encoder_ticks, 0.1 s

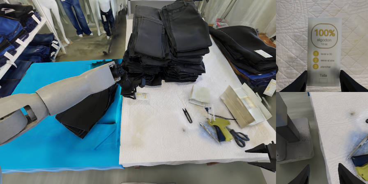R joints 47 -41 -31 117 -6 0 79, 259 -388 156, 13 71 -70, 98 -18 0, 41. L joints 59 41 -82 -82 15 24 58, 603 93 107, -4 -42 -91, -99 10 0, 48. Torso joints -227. Base. Head 0 55. Camera 160 60 775, 57 2 -82, 0 -100 -2
2585,1577,1696,3375,1976,2052,2950,41,2723,2512,1111,1120,2216,2318,2706,48,-227,0,0,2048,2048,2670

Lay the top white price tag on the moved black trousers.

2585,1577,1696,3375,1976,2052,2950,42,2720,2567,1111,1116,2216,2270,2725,37,-227,0,0,2048,2048,2671
